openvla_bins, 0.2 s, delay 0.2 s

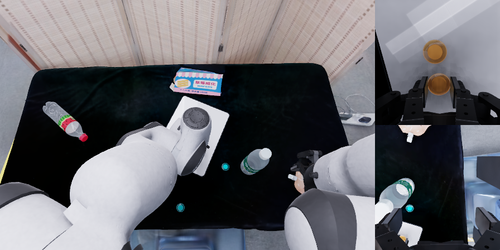R 260 151 519, 1 38 93, -10 92 -38, 85. L 26 111 858, 1 39 92, 56 -76 32, 27. Camera 863, -1 -39 -92

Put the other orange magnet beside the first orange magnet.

128 128 128 128 128 128 255 128 128 128 128 128 128 1
